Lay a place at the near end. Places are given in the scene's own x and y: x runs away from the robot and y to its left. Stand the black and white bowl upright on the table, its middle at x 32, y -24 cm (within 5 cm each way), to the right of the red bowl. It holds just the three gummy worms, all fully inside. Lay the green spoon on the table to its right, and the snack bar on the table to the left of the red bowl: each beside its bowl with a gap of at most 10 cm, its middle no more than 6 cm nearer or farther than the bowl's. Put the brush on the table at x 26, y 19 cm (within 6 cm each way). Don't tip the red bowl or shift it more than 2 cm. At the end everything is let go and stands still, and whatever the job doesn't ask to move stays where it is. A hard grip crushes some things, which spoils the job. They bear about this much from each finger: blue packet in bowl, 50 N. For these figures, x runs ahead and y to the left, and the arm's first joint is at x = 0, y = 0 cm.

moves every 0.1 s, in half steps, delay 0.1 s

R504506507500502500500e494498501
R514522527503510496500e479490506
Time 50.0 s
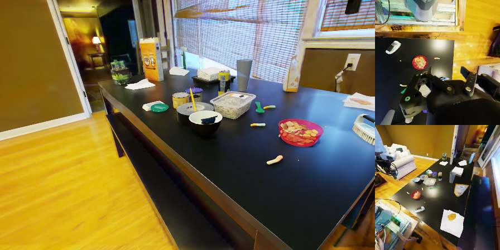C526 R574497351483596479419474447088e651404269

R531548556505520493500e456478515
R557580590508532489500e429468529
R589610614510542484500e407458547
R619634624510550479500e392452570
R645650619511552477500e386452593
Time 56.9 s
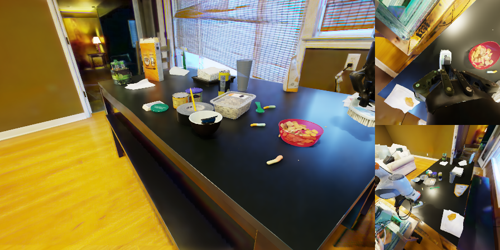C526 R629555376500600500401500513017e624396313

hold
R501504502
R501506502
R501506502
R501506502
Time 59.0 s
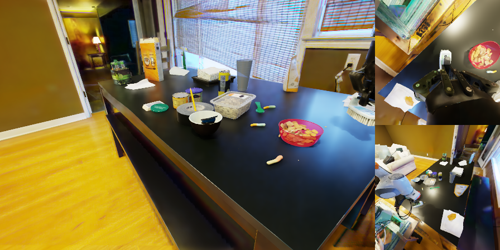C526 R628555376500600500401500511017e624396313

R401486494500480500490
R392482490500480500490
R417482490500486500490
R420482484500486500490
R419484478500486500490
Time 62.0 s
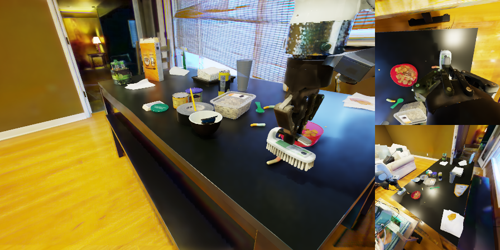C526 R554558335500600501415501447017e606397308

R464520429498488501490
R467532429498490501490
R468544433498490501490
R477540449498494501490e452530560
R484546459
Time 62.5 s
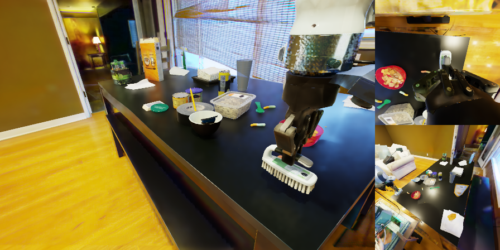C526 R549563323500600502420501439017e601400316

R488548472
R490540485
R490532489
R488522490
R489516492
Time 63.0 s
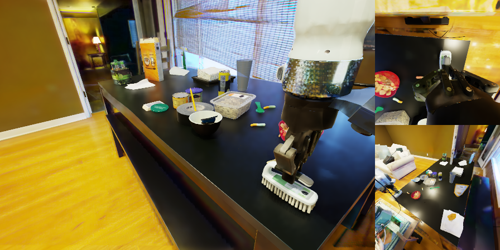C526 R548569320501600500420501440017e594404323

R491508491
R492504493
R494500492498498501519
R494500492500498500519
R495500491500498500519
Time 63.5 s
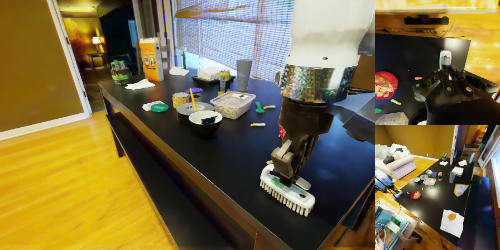C526 R548571320500600500420500440025e592406324

R495500491500498500511
R496498493
R497498495
hold
hold
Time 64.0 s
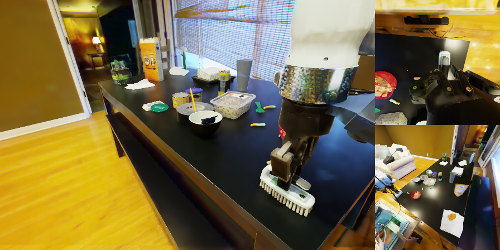C526 R547571319500600500421500439036e591406324

hold
hold
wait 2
R500478500500500500505
R501458502500500500505
R513426521500498500513
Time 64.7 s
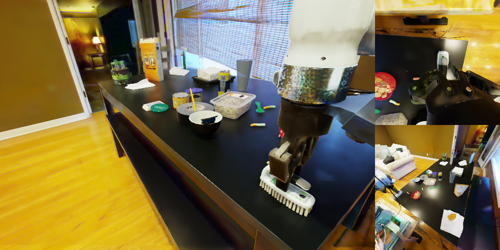C526 R545570318500600498420498440041e593404322

R533398548504496500510
R554388576508496498516e615432289
R568384595511494495508e618442268
R569402584511494495511e598456291
R567404580510494497500e596468304
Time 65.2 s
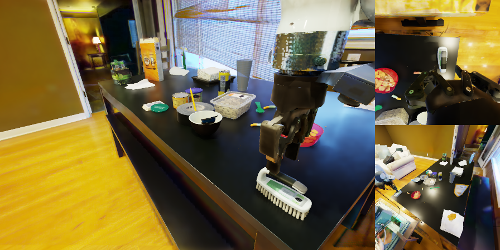C526 R544558323499600496419497442060e603398309

R562408574510492497500e591480326
R549428558508492498500
R537452537510494497500
R528474520505496497500
R525490510
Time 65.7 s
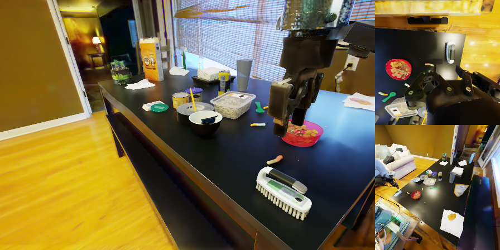C526 R549547331499600500420499441064e612395291

R521494505
R518496504
R514494506
R509494504
R505496502
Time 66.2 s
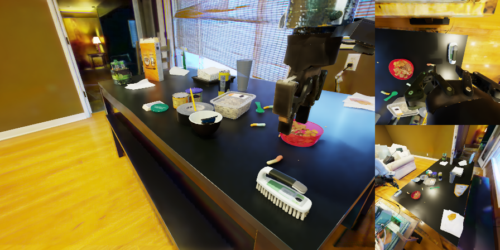C526 R551547332500600499420499440064e614395289

hold
hold
hold
hold
hold
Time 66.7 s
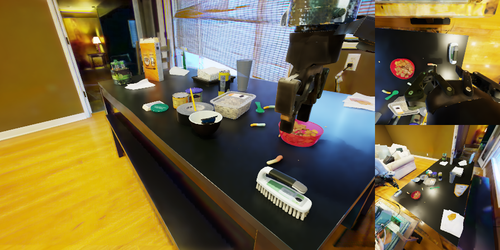C526 R552547332500600500420500439064e614395288

hold
R493500499e496500506
R478498496494502501500e493500517
R456492493487506502500e486498534
R426486490479510502500e475498557
R396480490470514504500e464500583
R373476492462520504500e449504611
R358476502456524502500e437512633
R352478517451528500500e425522650
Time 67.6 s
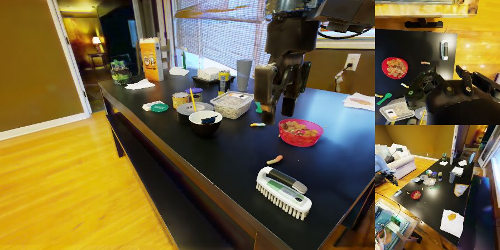C526 R538540331497599486417490445064e611396296

R353486538449530497500e414534662
R361496561449532492500e406550669
R371506585449534488500e401566673
R385516610452536484500e400582674
R404532629454534481500e400598669
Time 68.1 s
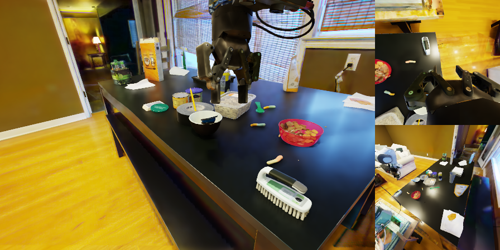C526 R517534340495591460410478463064e601401317

R425548641459532476500e401612660
R445564644463530472500e402624648
R465576643469528466500e407634635
R484586640475524463500e413638620
R500590632478520462500e421640605
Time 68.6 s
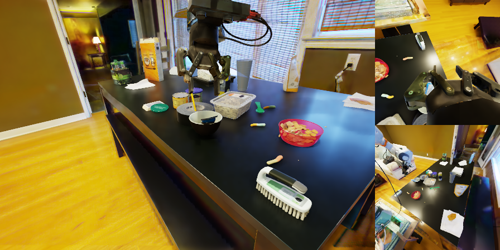C526 R509537364496580441403483484064e589416339

R515592622485516461500e429638590
R523590612489514461500e437634574
R528586596492512462500e446624561
R529578579495508464500e454612550
R525568563498506470500e463596539
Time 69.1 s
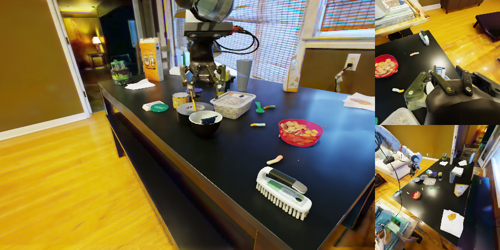C526 R513546381503574433400497492064e580432350

R522558547501504475500e471576528
R516550532503504479500e479556520
R514542524504504480500
R513538518504502482500
R515538517504502485500
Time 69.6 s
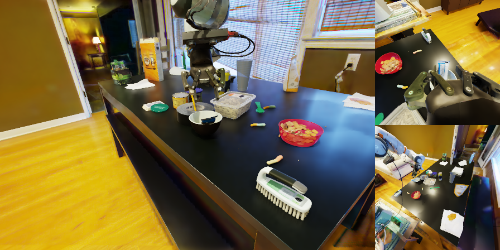C526 R513549384506573432400501493064e577439353

R517538516504502485500
R517540516504504485500
R513536513503504487500
R509526509501502493500
R503514505
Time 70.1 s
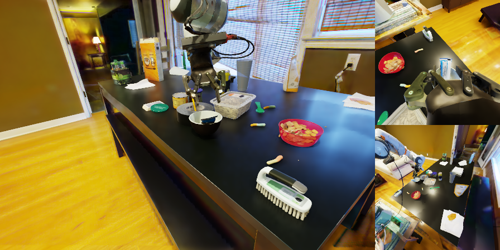C526 R516553386510573433400508494064e576441354

hold
R498492501
R499490498
R501492497
R503494496
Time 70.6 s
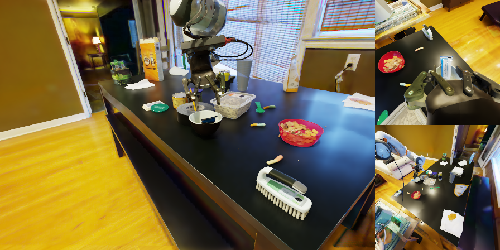C526 R515554387510573433401508494064e576443355

R503496496
R503496496
R503496496
R503496496
R503496496
R498508483
R496522470
R496540457500502500500
R493554450
R493554454
R493546459504504503500
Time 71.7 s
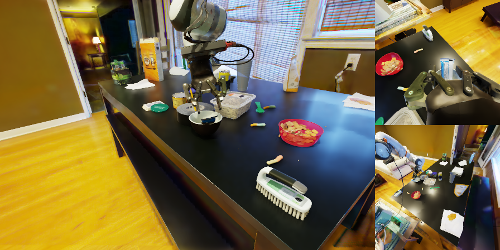C526 R516559381512572432401510493064e575443354

R492532471504504504500
R490522480503504505500
R490512489503506505500
R488506495503506505500
R487504497503506505500
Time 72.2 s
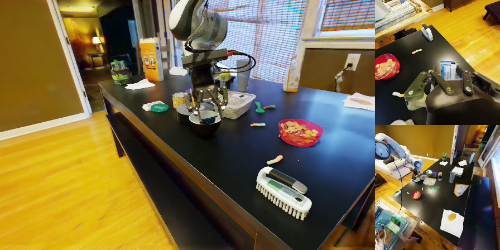C526 R516563377512572432401510493064e574443353

R487504497503504505500
R487506497503504505500
R487506497503504505500
R489506496503504505460
R493504495502502504460
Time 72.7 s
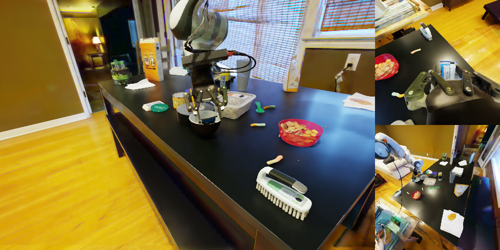C526 R515563378510573433401509495060e574442353

R496502497501500502460
R499500498499500503460
R500500500498500501460
R500500500498500501460
R501500502500498500460
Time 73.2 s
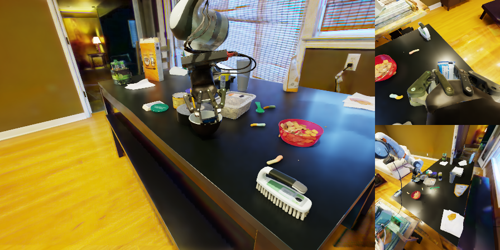C526 R515563377509574433400508496046e574441352

hold
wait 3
R501484502503500501490
R501468502505500502490
R501462502521498503490
R502462504536498504490
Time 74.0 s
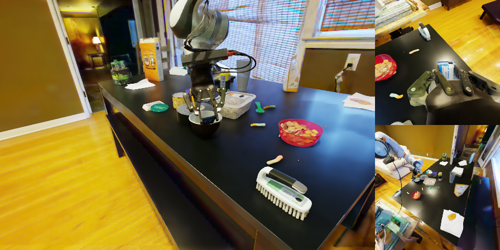C526 R514561378508575434400507496046e575438350

R506464499547498505490
R515466495553496502490
R521466494555496502490
R526466494556498501490
R524466495557500502490
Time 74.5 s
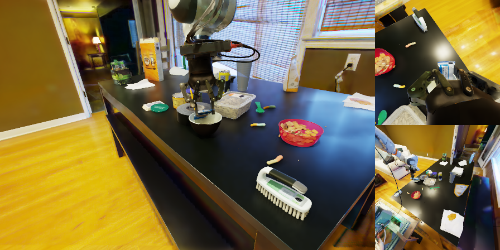C526 R512557379504591459400502495046e578424339

R525466496557502502490
R522466495553502502490
R521468496548502502490
R516472496542502503490
R513476500535502503490
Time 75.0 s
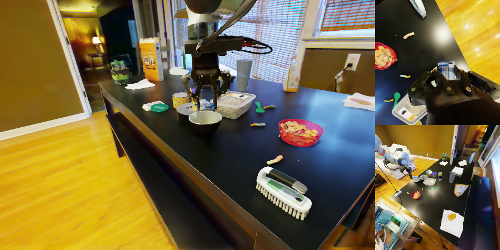C526 R513553379501599490400500495046e582413328

R509482500523502502490
R506486504513502500490
R503488505509502500490
R500490509506502499490
R500492509506502499490
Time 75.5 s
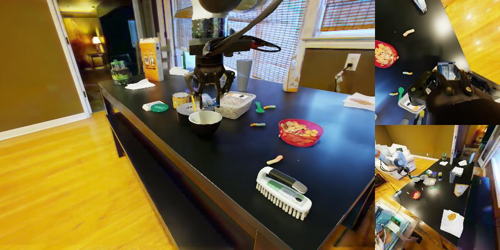C526 R515551378500600498400499494046e584409323

R499494507
R497494504
R498496501
hold
hold
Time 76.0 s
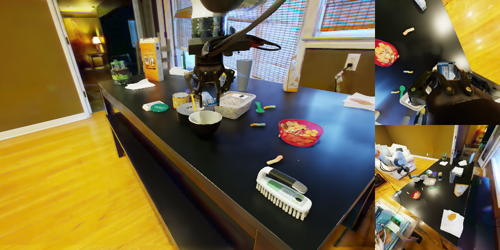C526 R514550379500600500400500495046e585409323

hold
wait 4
R503506496500508500490
R509510491500514500490
R517520480500528500490
R524526472500538500490
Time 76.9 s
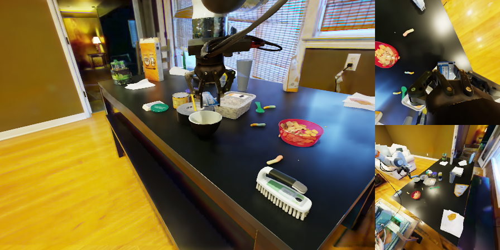C526 R516551378500600501400500501046e585409323

R528532466498546501490
R530534462498552501490
R532534461498554501490
R532532461496556502490
R529532461497556504490
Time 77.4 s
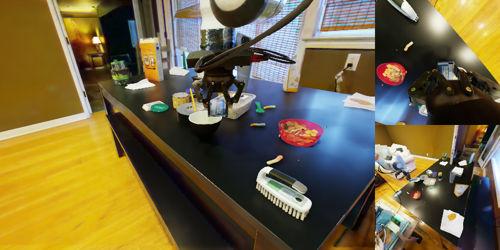C526 R522558372501600501405501531046e584409321

R530534462497556504490
R532534461499556503490
R534536461498558501490
R532538461498558501490
R530538462498558501490
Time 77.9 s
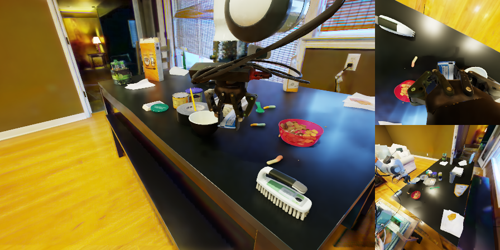C526 R528564365501600500421500561046e583409319

R536546460499550503490
R541554457498544501490
R547564452500530500490
R547570447500518500490
R532568457500510500490
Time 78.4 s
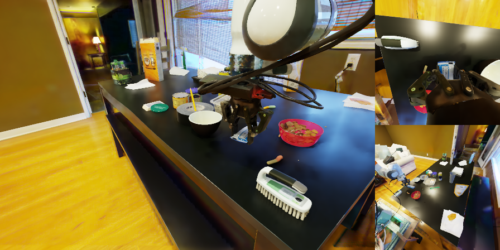C526 R537571357500600501437500578046e580410318

R520564470498506501490
R508550489
R499540503
R495530507
R492526506
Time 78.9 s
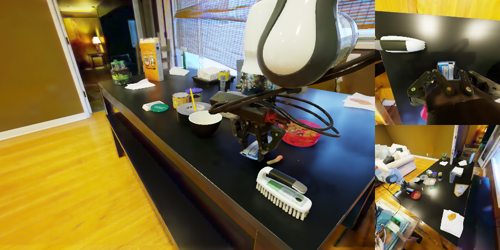C526 R541578352501600501439499579046e576413320

R488520506
R488518506
R488518506496500502514
R488516506496500502511
R488516506496500502511
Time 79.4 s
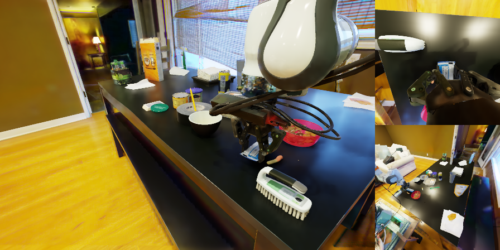C526 R541579352500600501439499580052e575414321

R490516507498500501505
R494514505
R496510502
R497504499
hold
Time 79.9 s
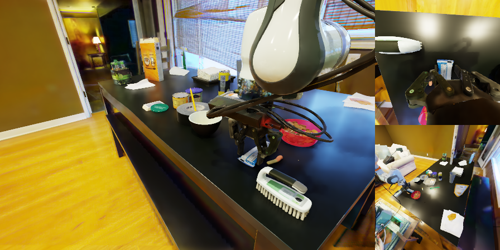C526 R539582353500600500440500580057e574416322

R499496498
R502494499
R502494499
R504472498
R504448498500502500500
R532422493500506500487
R563400484497510499487
R582412472496510497476
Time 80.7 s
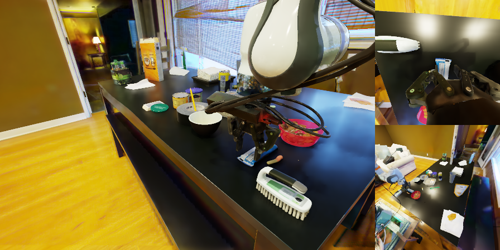C526 R540576355499600502440498580044e577413320

R583430465495510498486
R572452461495508498487
R561468465495506498500
R548478471495506498500
R534482478
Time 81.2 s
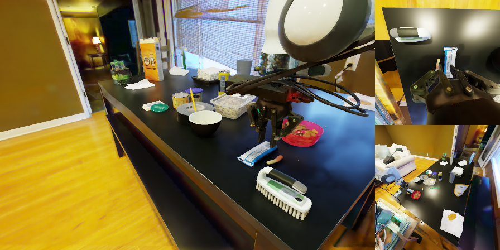C526 R551569352499600501443499582030e587406316

R528484484497504499494
R526484489497504499494
R529482490497504499495
R530482489
R530482489
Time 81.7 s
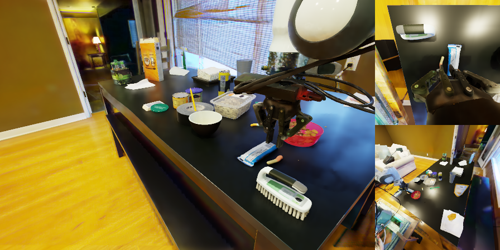C526 R554568351500600501444500583024e589404315

R523482488
R518484491
R513484491
R512486492
R511486495
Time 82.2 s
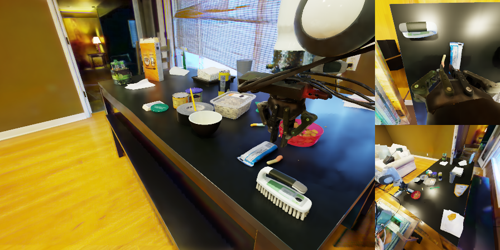C526 R556568351500600500445500583024e590403315

R511488495
R508488494
R504490491
R502494490
R500498491
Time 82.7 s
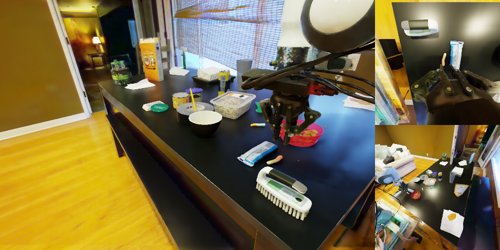C526 R558566351500600500444500583024e593402315

R497502495
R497502499
R498504501
R499504503
R497504504
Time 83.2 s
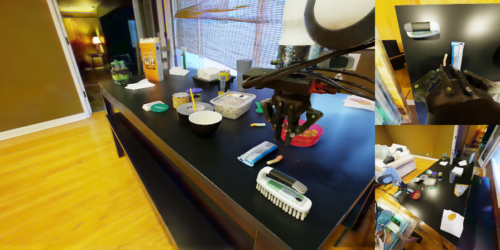C526 R558566349500600500445500583024e593402314

R497504504
R497504504
R497504504
R497504504
R497504504
R499504503
R499504503
R501504502
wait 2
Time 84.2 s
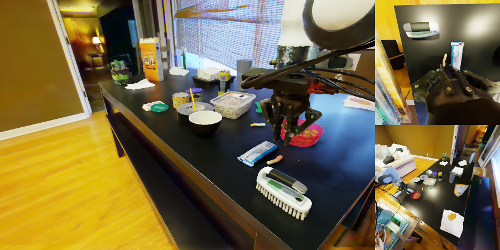C526 R557566350500600500445500583024e593402314

hold
hold
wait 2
R500516500501498502500
R500534500501494502500
R500554504501490502500
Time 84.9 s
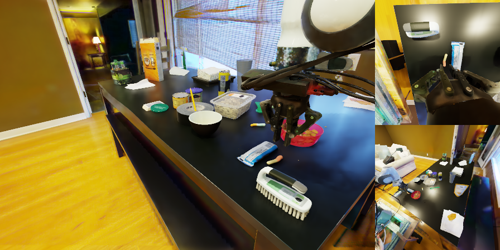C526 R557567349500600499445501583024e591404316

R501570511503488501500
R502570513504490500500
R502564513504494500500
R500548509504494500500
R497534508
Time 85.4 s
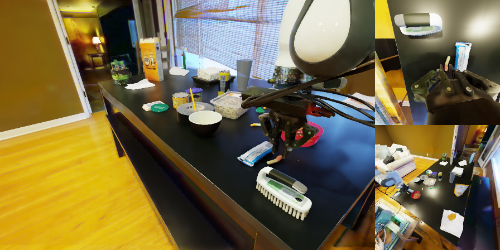C526 R558578349501600499442502582024e584410324

R496522509
R496514509
R497510508
R499510507
R502506508
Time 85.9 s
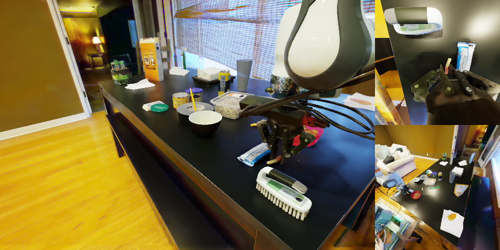C526 R557581349501600498442502581024e581413327

R502504508
R502502508
R501502506
R501500506504496503476
R503500505503498501476
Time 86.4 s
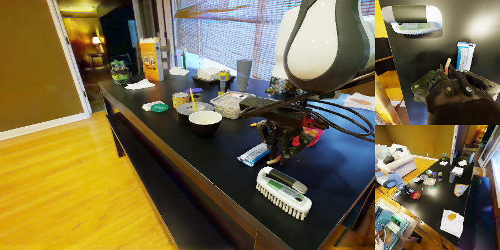C526 R557581350500600499441501581021e581414328

R504500503501498502479
R503500501500498500489
R503500501500500500489
R503500501500500500489
hold
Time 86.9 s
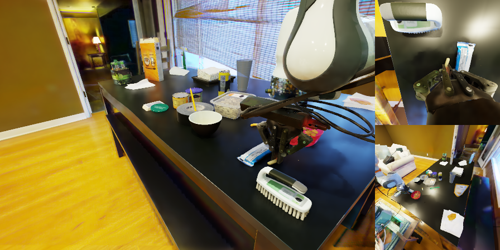C526 R557581350500600500441500581011e582412327

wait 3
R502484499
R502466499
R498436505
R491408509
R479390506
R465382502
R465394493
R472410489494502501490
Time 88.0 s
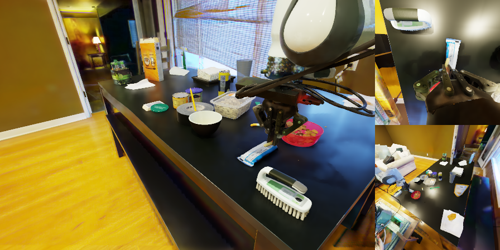C526 R554568358500600503439498579011e587406317

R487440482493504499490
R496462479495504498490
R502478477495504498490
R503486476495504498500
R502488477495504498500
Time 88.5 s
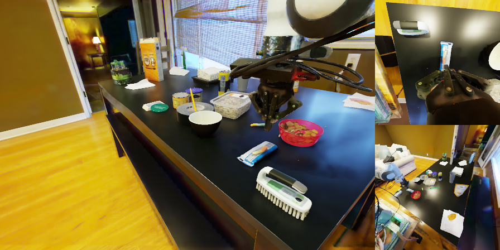C526 R552562358499600502439498580000e594401313

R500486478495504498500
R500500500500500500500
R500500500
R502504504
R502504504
